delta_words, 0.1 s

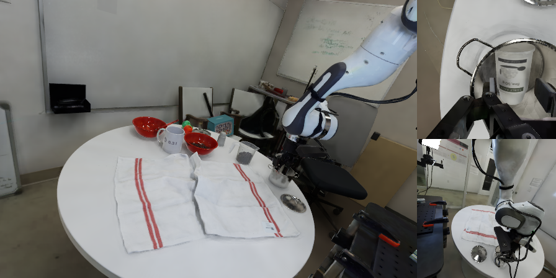R 430 431 770, 0 100 0, -92 0 -39, 46. Camera 473, 10 41 91, 97 -25 0

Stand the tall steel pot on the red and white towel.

R right 1 up 2 near 2 tipaway 0 open 1
